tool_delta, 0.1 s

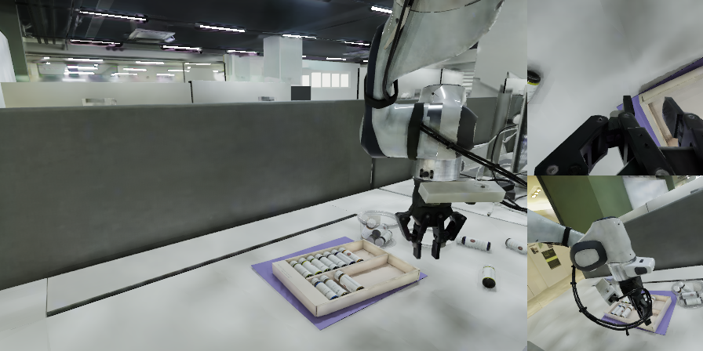R 345 324 604, 1 100 -1, -100 1 5, 29. Camera 404, -1 23 97, 100 2 0

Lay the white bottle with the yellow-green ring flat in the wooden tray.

R482420504498500534501
